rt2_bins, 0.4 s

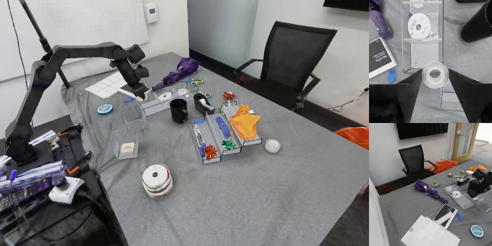R 522 36 122, 28 -3 -96, -11 -99 0, 48. Camera 271 -740 606, 40 63 -66, 82 -58 -5

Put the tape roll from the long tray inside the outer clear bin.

0 114 113 127 126 135 125 144
